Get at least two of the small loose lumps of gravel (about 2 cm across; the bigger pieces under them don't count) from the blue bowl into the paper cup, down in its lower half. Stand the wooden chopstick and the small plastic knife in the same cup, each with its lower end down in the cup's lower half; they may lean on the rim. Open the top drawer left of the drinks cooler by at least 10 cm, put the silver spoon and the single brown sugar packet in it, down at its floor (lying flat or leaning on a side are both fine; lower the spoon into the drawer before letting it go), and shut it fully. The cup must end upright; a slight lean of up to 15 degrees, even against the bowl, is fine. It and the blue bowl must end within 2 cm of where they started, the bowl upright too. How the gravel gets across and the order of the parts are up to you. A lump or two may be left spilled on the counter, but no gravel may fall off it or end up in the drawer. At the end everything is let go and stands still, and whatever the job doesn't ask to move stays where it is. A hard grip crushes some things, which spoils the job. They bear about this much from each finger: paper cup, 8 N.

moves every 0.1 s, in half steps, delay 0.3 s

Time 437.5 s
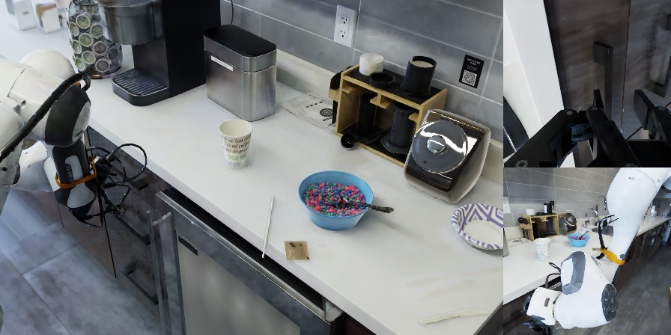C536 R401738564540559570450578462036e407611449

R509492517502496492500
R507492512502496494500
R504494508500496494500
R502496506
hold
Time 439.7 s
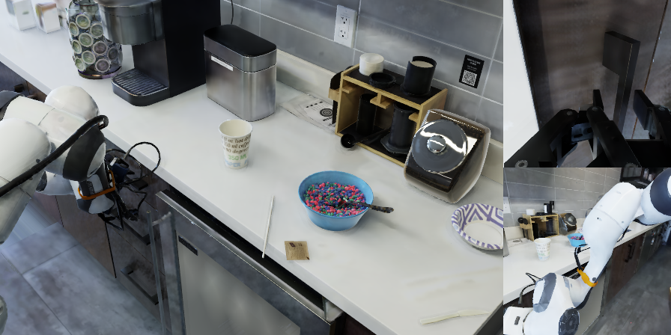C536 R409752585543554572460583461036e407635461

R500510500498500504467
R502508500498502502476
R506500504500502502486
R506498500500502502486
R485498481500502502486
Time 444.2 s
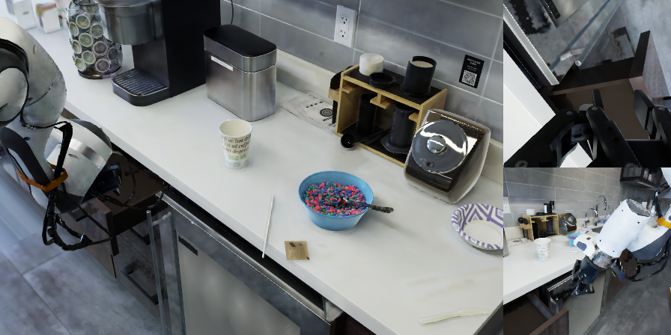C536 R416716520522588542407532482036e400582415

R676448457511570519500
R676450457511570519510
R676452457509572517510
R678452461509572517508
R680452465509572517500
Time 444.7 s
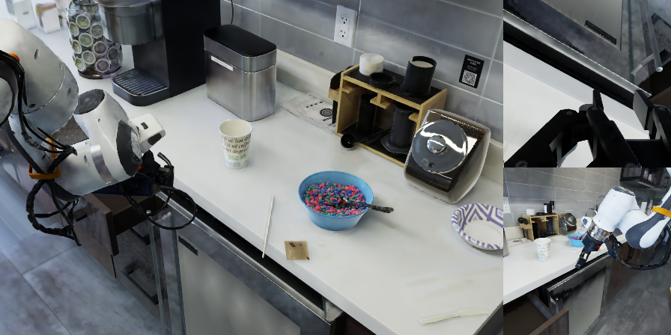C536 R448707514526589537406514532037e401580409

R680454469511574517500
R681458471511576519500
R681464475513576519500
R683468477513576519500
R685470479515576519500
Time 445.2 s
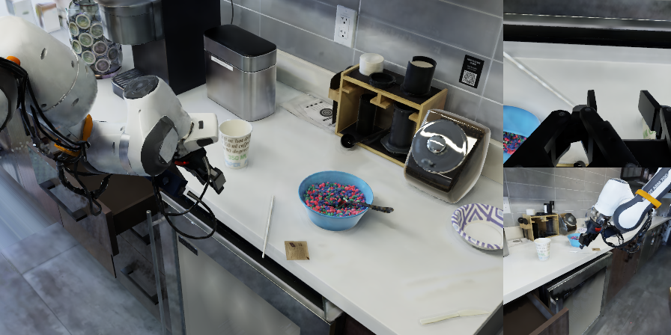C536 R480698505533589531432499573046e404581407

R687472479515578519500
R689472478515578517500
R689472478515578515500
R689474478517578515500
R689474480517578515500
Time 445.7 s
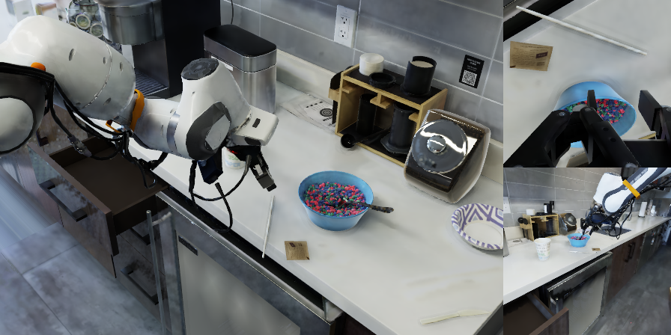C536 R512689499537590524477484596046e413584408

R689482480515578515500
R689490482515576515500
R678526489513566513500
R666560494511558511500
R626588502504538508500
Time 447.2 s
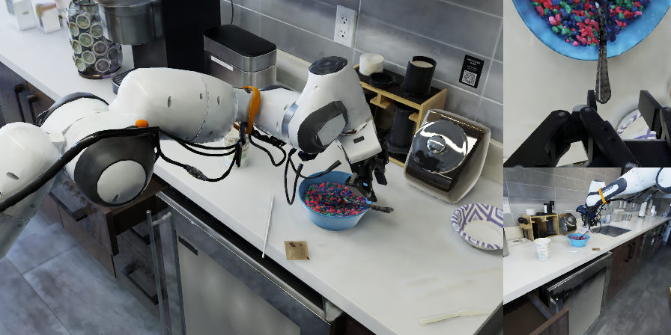C536 R568693492539592510556468577046e442615423

hold
hold
R498496500
R498496498
hold
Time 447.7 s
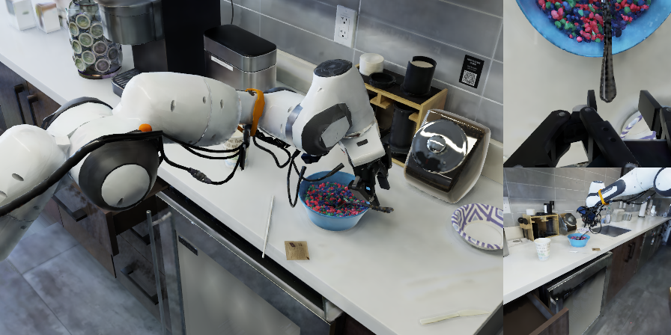C536 R569694491538592508557470576046e443617424

hold
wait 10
R502520498498502502500
R508542498496504504500
R516560499496504502500
R526574504496504502500
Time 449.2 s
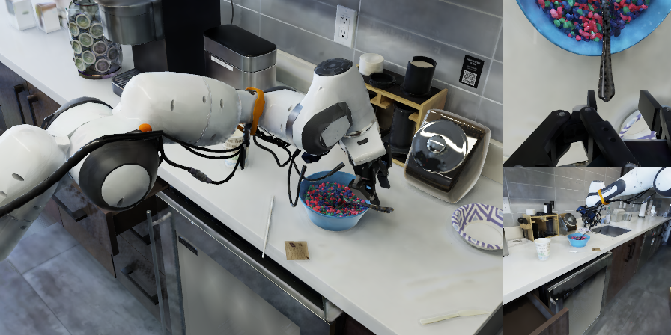C536 R569694491538592508556470577046e444618424

R533572512
R537566516
R533544518
R527524516
R523510515
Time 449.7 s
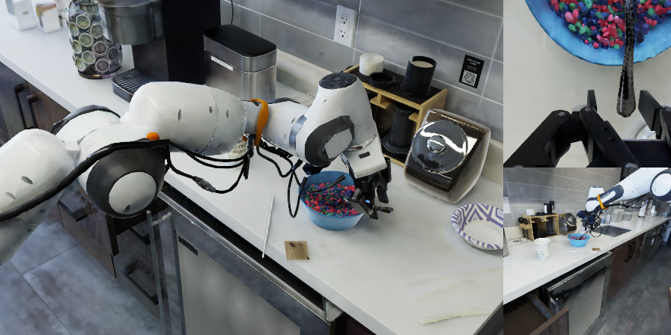C536 R569704489535594505558474577046e446622425

R519504511
R515504511502502496460
R515508509502502496460
R513508509502502498460
R512504507502502498466
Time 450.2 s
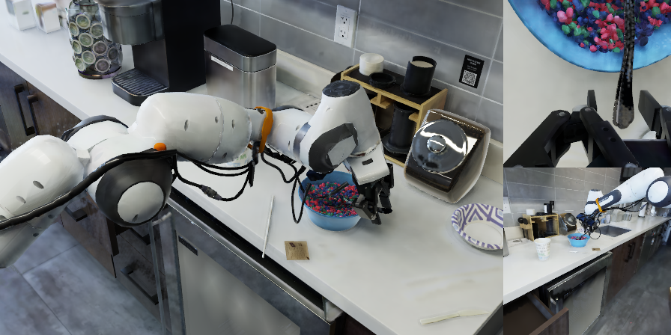C536 R572707490535593505558474577045e447627426

R510498505502502498476
R504498502500502498480
R500484500500502500480
R498470498500502500480
R496450496
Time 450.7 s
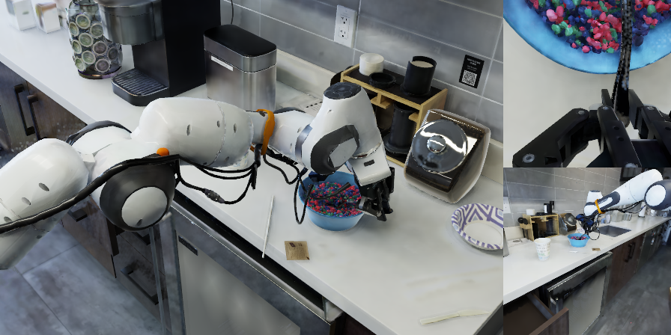C536 R573708491536593506558473577020e448629426

R494436494
R490426493
R485420491
R483430489
R483440489
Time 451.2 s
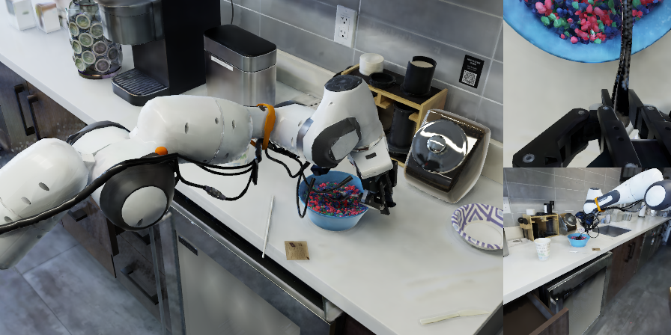C536 R574704492537593506558472576020e448630427

R483462489
R485478491
R487488491
R487492491
R487492491
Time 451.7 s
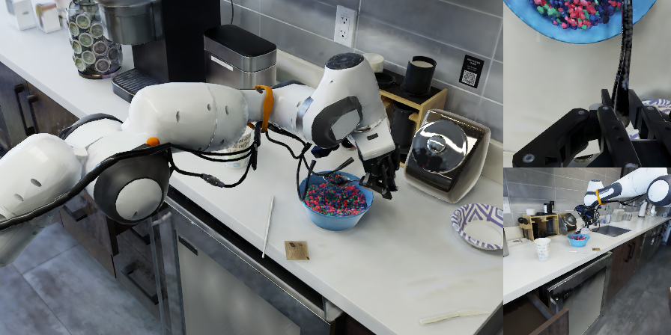C536 R574693492538592506559471575020e447626426

R487492491
R488492493
R488494493
R490496493
R492500494
R496502496
hold
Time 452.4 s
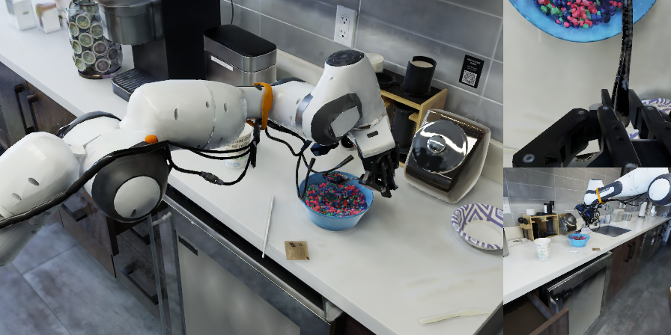C536 R573691491537593505559472576020e446624426

hold
hold
R504500502
R504498504
R504498504
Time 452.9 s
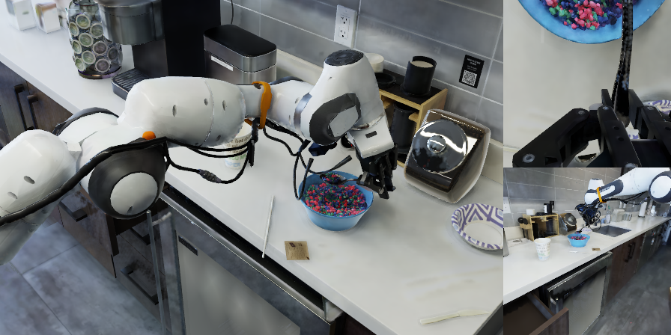C536 R572692490536593505559473576020e446623425

R504500504
R504498504
R504498504
R504498504
R504500502
R504500502
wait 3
R489496513
R473490524
R447478543
R423468557500504500490
R402462564498506500490
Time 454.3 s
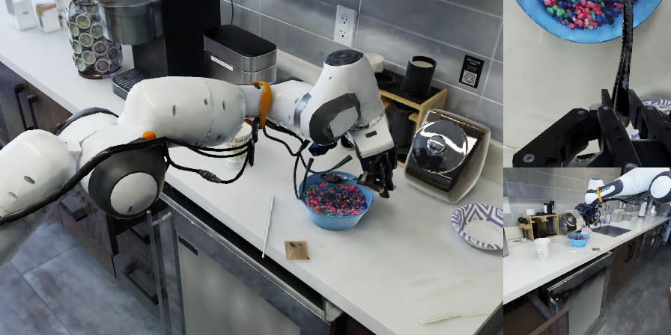C536 R572691491537593506558472576020e445622426

R392458563496508500490
R389460559496508500490
R389464551494508500490
R393472545492508500490
R392476543492510500490
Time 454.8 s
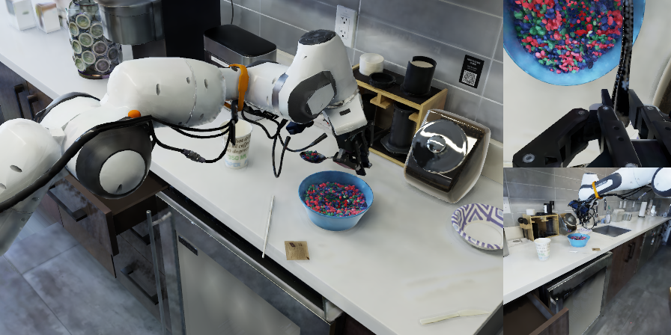C536 R559685506536593508558471576020e439617429

R394484542492510500490
R394488542490510499490
R396494542490508499490
R398500542490508499490
R402498542490508495490
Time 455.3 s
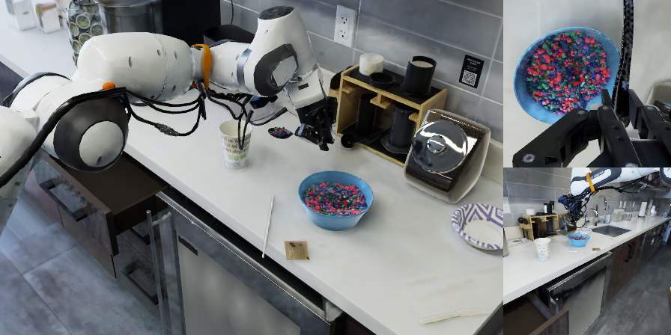C536 R540680521536593508560470574020e429609433

R406496540488510493490
R424480529479508481490
R441464518470508470490
R458452509464508460490
R470444506461508456490
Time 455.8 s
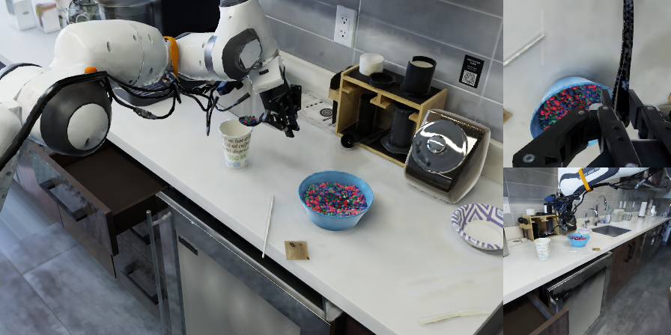C536 R522680534537593505561471574020e421607438

R477440509459506454490
R483442517459506452490
R484450527461506448490
R482456535461504446490
R478460539461504446490
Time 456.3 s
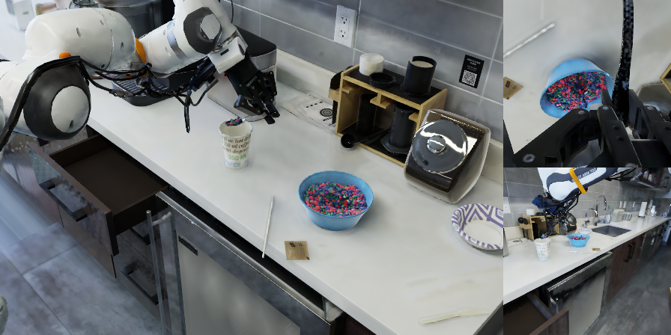C536 R512672538556582486556475579020e412608445

R477458544461504446490
R482460539467504452490
R486462537473504456490
R498468526484504467490
R505474516491502477490
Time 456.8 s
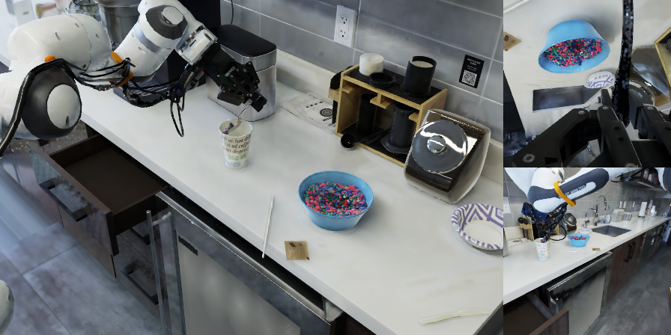C536 R505666542574559469550482585020e404616454

R511476509495502484490
R510476503497502486490
R516476495506502500490
R521480487515502511490
R531488482532502530490
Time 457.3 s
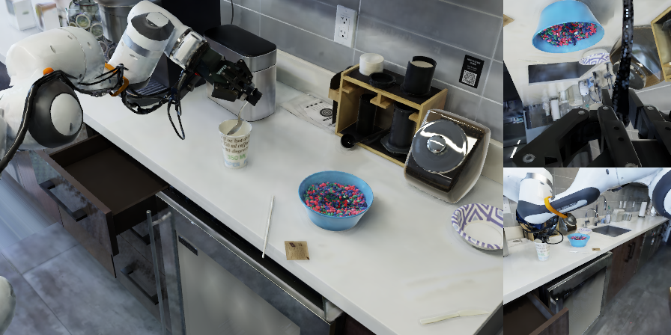C536 R503665546581547464548483586020e401625459

R533496482547498549490
R522502507560492558490
R506506530566488558490
R480514563569484554490
R461526591569480552490
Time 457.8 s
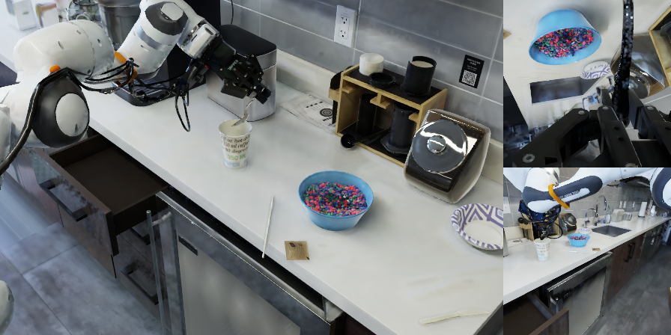C536 R508663545576558469551478583020e406622457

R454532603569480548490
R454534607569480546490
R463528588558484539490
R470520568548488533490
R476512540529492522490
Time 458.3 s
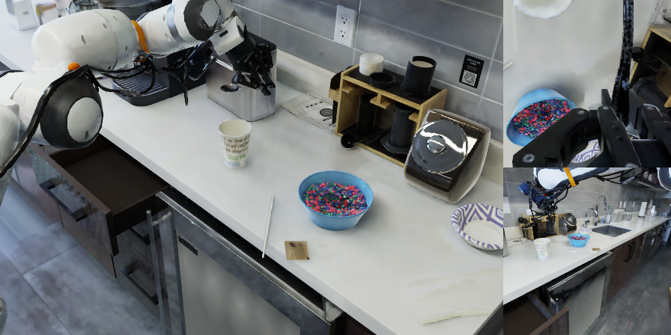C536 R510665559549586512554459573020e415613447

R479506523517496513490
R483506513508498507490
R483506509506498506490
R486506507504498504490
R488508503
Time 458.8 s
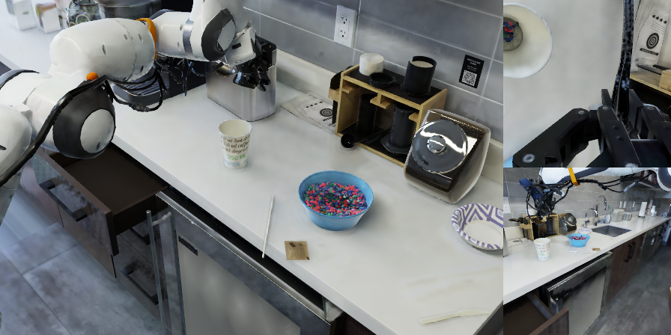C536 R507667569535587535557451566020e420613445

R492506500
R494502498
R496498496
R496496496
R496496494
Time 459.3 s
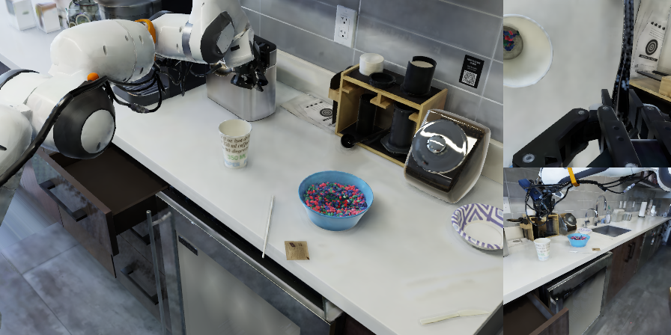C536 R506668570533587537557450565020e420613445

R498496496
R498498496
hold
hold
hold
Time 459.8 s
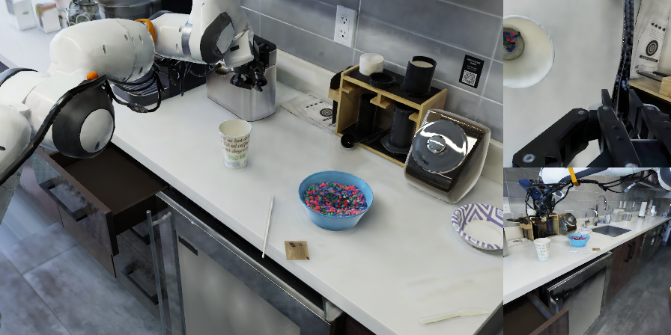C536 R505668570533587537557450565020e420613444

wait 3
R476508501498500502490
R450518503496502504490
R402534504491502511490
R364544504489504513490
R340552502485506515490
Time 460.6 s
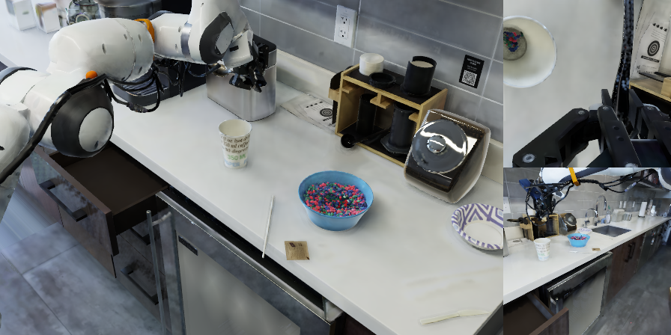C536 R504669570532587537557451566020e419612444

R331554494483508517490
R335554484481510515490
R340554480479512515490
R344554477479512513490
R347552481479510513490
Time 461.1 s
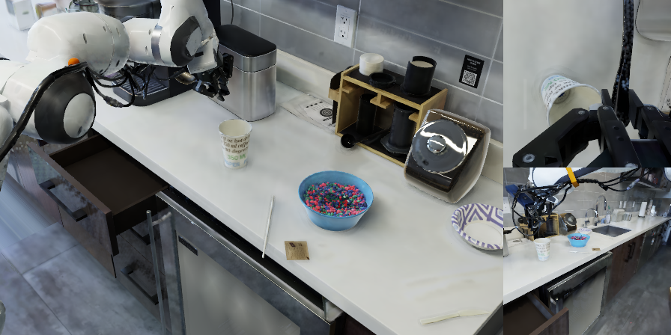C536 R481677573525591533560459569020e412608444

R349552483479510513490
R347552487479510513490
R347550489479510513490
R345550493481510513490
R346552497481510513490
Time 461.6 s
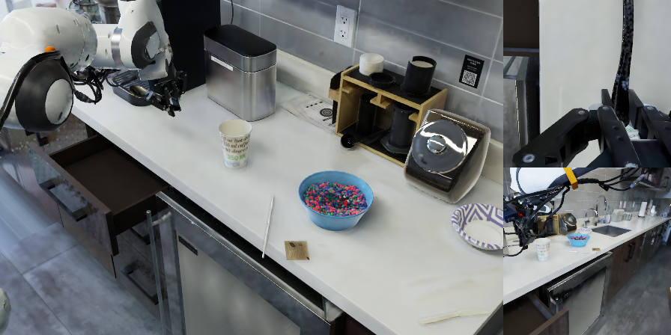C536 R446690573514597521566475571020e402604446

R348556503481510515490
R354566509483510513490
R363574514483510513490
R385590523485510509490
R406604532488510507490
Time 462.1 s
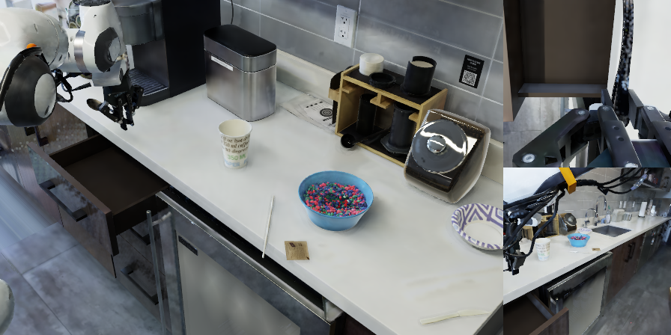C536 R414699571505599509569490572020e394605449

R438622540492510504490
R463634546496508502490
R483642549500508500490
R493646549502506498490
R499648542502506498490
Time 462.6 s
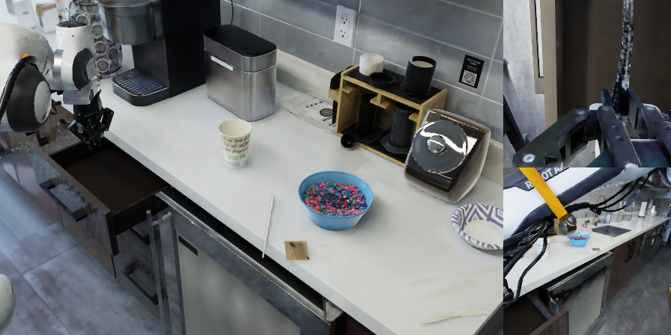C536 R392717570498600501571501571020e389614455

R502646538502506498490
R504628534502506496490
R504610534504506496490
R504578532504504496490
R502554532504504496490
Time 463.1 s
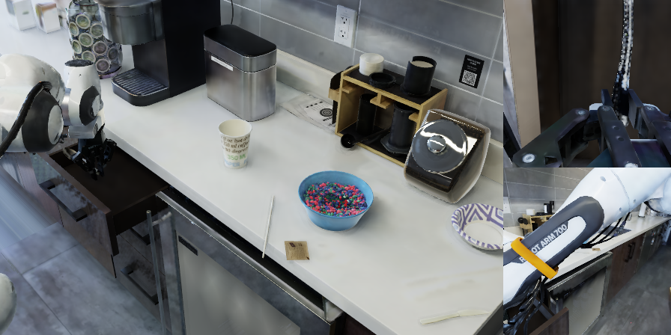C536 R390744573497600499571503570020e389628463

R504532530504504496490
R504522528504504496490
R503514524502504496490
R503512522
R503510520
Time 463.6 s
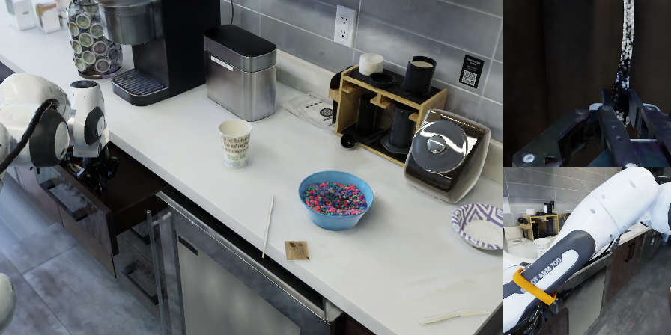C536 R390756574497600500572502570020e388638466

R503510518
R503510518
R503510516
R503508516
R501500516
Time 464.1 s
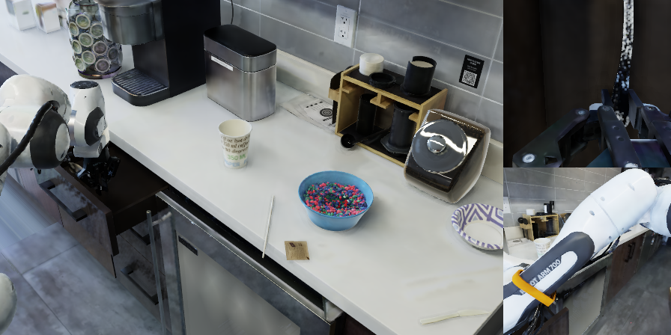C536 R390757574497600501572502570020e388639466

R503492514
R503488510
R502490504
R502496500
hold
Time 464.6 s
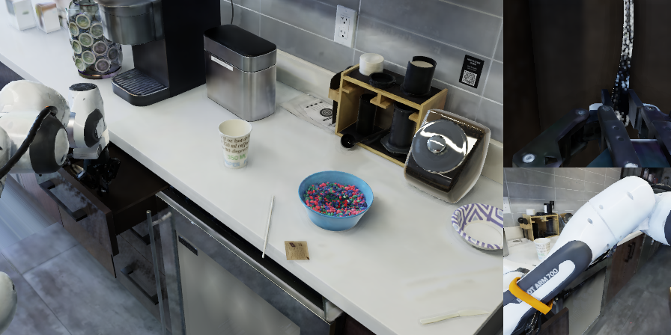C536 R390759576499600501573500569020e387643467

R500502496
R500502496
R500500496
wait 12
R500498500502500500518
R500498500502500500518
R500498500502500500518
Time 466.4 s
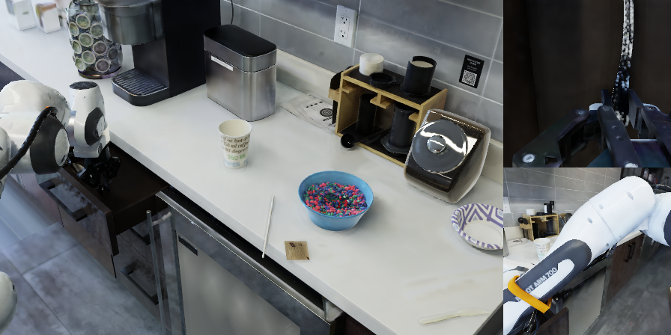C536 R390758577499600500573501568020e387643467

R500498500502500500511
R500472500
R500444500
R500396500
R500356498
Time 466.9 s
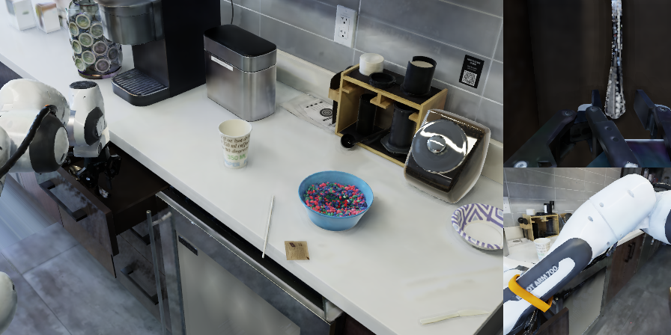C536 R390758576499600501573500568038e387641467

R501330488
R501318482494498500500
R526330460494494498500
R549346441494490498500
R587394413494484496500
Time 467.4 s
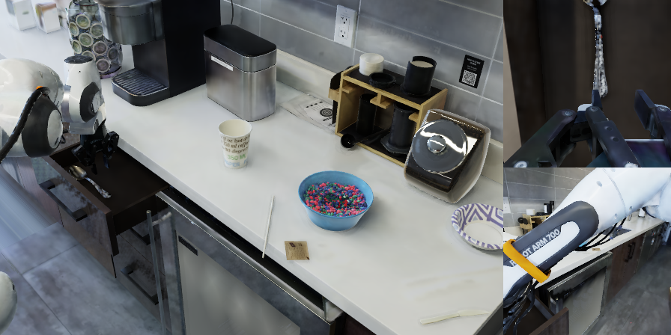C536 R391740579499600504573498568038e387631464

R616430393494480496500
R635464378494478496500
R639480373496476496500
R637488377498476496500
R633486380500474496500
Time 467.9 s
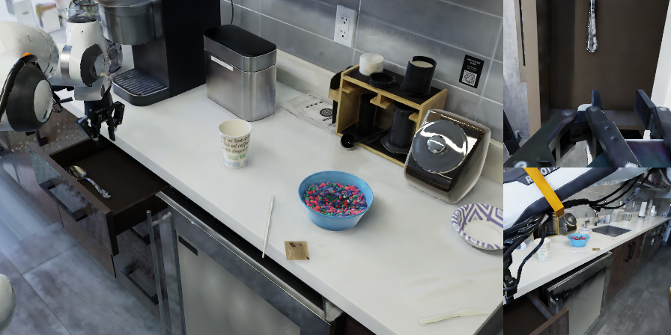C536 R403711569500600502569498573038e391610453

R629484384502474496500
R629480388502472494500
R630478390502472494500
R632478394502472494500
R634478398502472494500
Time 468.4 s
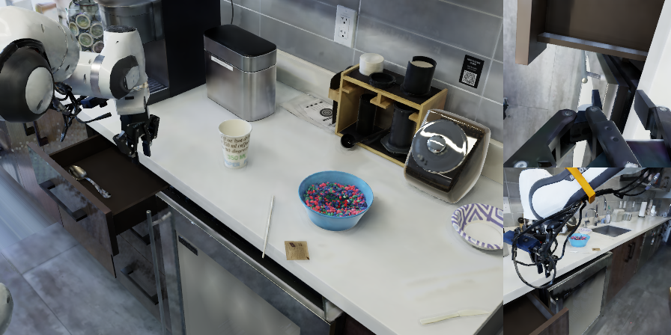C536 R431709546502600500558499581038e398597440

R636478400502472494500
R636478402502472494500
R636476404502472494500
R639476407502472494500
R639476409502472492500
